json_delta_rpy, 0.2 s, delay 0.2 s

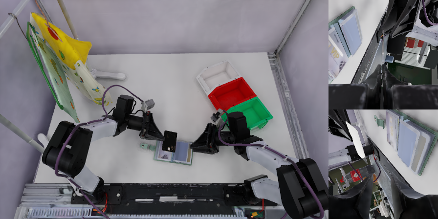R 174 -89 92, 16 89 -42, -12 -40 -91, 29. L 208 43 112, -11 -95 -28, -4 -28 96, 0. Camera -134 2 972, 48 3 -88, 1 -100 -3

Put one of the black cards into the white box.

{"right": {"position": {"x": 1.5, "y": 7.2, "z": 9.6}, "rotation": {"roll": 6.2, "pitch": -1.5, "yaw": 0.3}}, "left": {"position": {"x": 0.6, "y": -7.4, "z": 7.9}, "rotation": {"roll": -2.8, "pitch": 0.3, "yaw": 0.2}, "grip": 0.00}}
